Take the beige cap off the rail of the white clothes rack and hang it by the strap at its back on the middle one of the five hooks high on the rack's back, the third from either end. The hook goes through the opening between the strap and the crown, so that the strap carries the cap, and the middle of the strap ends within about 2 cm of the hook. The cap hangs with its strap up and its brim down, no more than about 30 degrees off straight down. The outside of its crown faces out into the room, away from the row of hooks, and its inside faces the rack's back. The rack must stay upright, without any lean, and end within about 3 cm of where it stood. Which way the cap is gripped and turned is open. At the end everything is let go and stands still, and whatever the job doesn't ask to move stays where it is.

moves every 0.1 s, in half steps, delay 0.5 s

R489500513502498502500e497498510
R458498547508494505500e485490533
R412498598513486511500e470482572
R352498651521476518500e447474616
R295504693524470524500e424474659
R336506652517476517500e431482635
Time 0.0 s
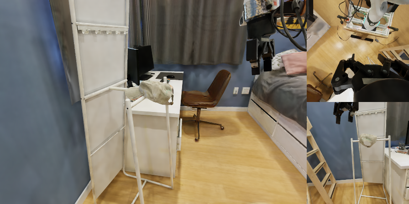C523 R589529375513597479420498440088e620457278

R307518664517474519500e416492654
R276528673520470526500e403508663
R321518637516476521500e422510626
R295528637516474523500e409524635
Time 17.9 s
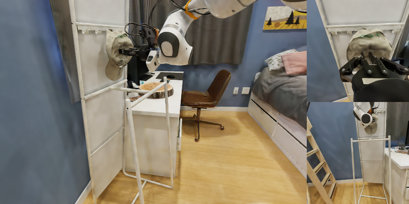C523 R458513457410494542542503591026e579472343

R503498512506500502490
R501500512
R499502508
R496500504
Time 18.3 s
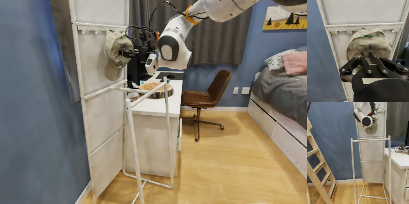C523 R458513457410491542542502591026e579473344

R494498502
R496498502
R498498502
hold
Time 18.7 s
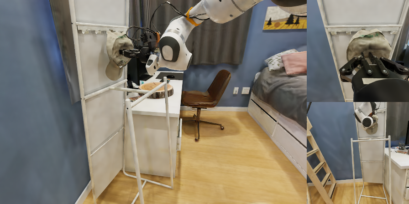C523 R459513459410489542542501591026e579474345

hold
hold
hold
hold
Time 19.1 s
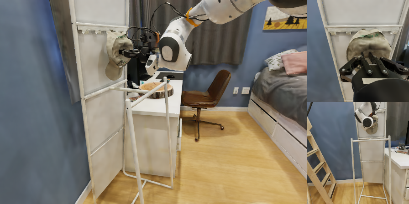C523 R458513459410489542542501591026e579474345

hold
hold
hold
hold
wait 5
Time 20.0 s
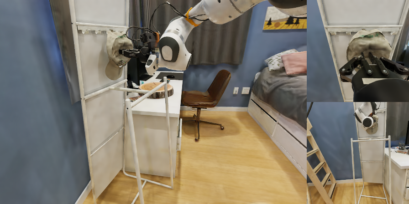C523 R458513459410489542542500591026e579474346

R504490494496500496490
R511478493495502492490
R517468489493502487490
R521458484493502485490
R526450478491500481490
R530446474490500477490
R532446472488500475490
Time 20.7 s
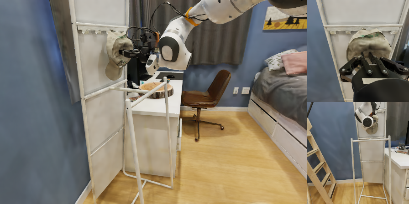C523 R458513460410491542542501591026e579474345

R534446473486500475490
R530452472488500477490
R526460474488500479490
R522470476488500479490
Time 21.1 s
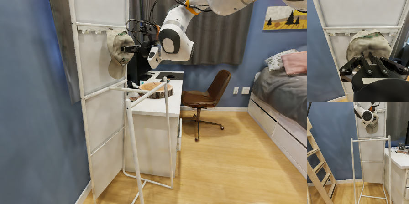C523 R461508459410502543543500590026e580471341

R518476475488500479490
R516482477488500479490
R514486479489498481490
R512490479489498481490
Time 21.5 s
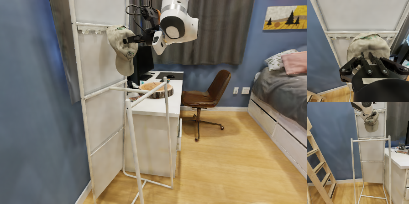C523 R466499457411516543543500590026e582467336

R512492481489498483490
R507498483491498487490
R503502482492498493490
R501508482494496498490
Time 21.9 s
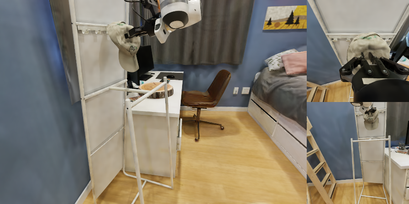C523 R468495456413526542544500590026e583465334

R501512484
R501512484
R501512484
R499512484
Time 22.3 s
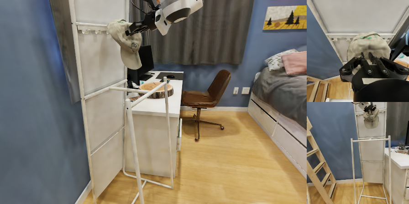C523 R469492456416534542544499590026e584464332

R501510484
R503506488
R505502490
R504498494
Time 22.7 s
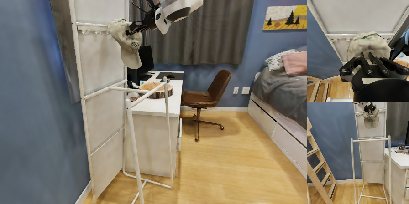C523 R469492456416535542545500589026e584464332

R502498496
hold
hold
hold
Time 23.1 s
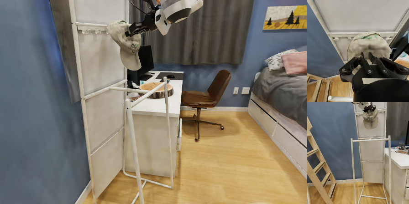C523 R469494454416536540543501590026e584464332

hold
hold
hold
R489508509
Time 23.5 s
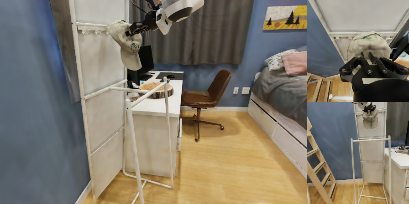C523 R470493454415536540543501590026e585463331

R483516515502500500490
R477524516
R472530520
R472530520
R474524522
R478516522506502502490
R480512523508502505490
R482512523510504507490
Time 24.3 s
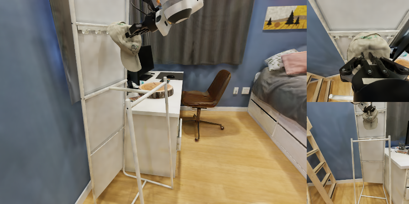C523 R469496453416537539542502591026e584464332

R484512523510504507490
R484516525510504507490
R488512525510504505490
R490506525508504503490
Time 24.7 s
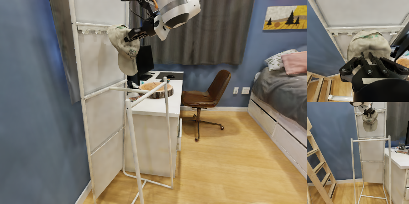C523 R467500454415537538542503591026e583465333

R494502526508504503490
R494498524506504500490
R494496524506504500490
R494498524506504500490
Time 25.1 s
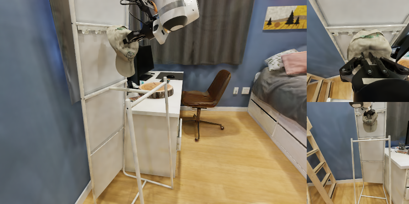C523 R465503453414534538541503591026e582466334

R494498520506502500490
R497502516
R497502510
R500500504
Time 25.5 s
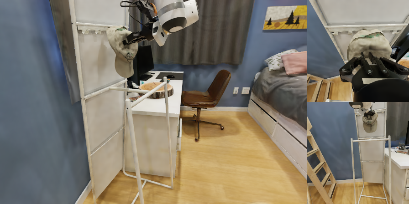C523 R465503454414533539542502591026e582466335

hold
R500496496
R500496496
R500498496
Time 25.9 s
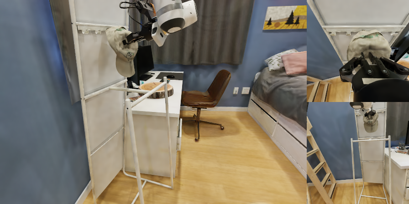C523 R465503457414533540543500590026e581467336

R500498496
R500500496
R502500496
R502500496
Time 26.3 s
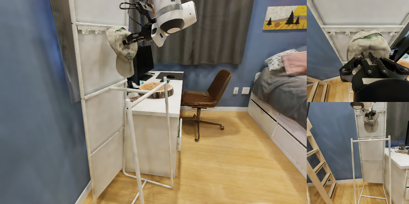C523 R464503457414532540543500590026e581468337

R502500496
R492512499503500508490
R484524501507500517490
R477534506508500521490
R475544514510500523490
R472544520512500523490
R470534520512498525490
R474522520512498521490
R476514520511498519490
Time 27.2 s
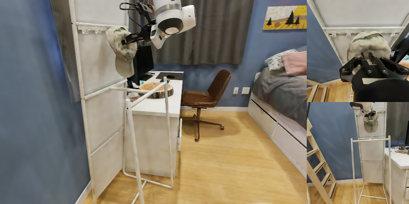C523 R462504456412525541543501590026e580468338

R479508518511498517490
R479506516509496517490
R481506515507496515490
R483510515509498515490
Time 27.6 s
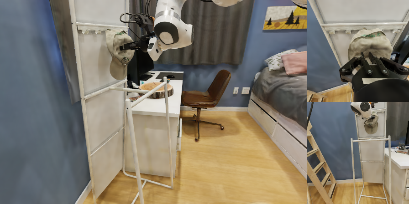C523 R459510458411513544544502590026e579471341

R485512513509498517490
R487510511507498515490
R491508509505498510490
R495504508504498506490
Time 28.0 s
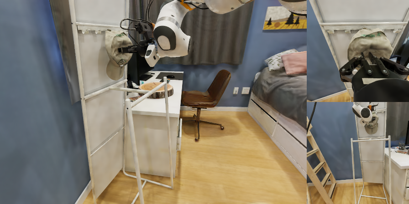C523 R457512459410505544544501590026e578473344

R497498508
R498498506
R498498506
R498500506
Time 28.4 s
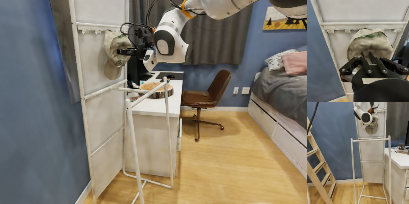C523 R455513460410498544544501590026e578475345

R498502504
R498502504
hold
hold
